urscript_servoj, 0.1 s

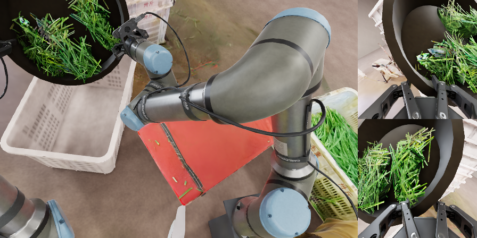R joints -46 -122 -108 20 69 -7, 697 -11 247, 85 29 -45, 45 -84 30, 61. L joints -60 -119 -110 2 40 58, 736 387 250, 76 -47 -45, -62 -73 -29, 61. Camera -2 -3 857, 46 -21 -86, -21 -97 12
servoj([-0.8002, -2.1366, -1.8842, 0.3496, 1.1974, -0.1290]) # right
rq_move(76) # right
servoj([-1.0533, -2.0829, -1.9154, 0.0432, 0.6939, 1.0153]) # left
rq_move(78) # left

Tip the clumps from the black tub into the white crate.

servoj([-0.7946, -2.1477, -1.8725, 0.3683, 1.1807, -0.1483]) # right
rq_move(192) # right
servoj([-1.0485, -2.0998, -1.9019, 0.0835, 0.6711, 1.0058]) # left
rq_move(193) # left
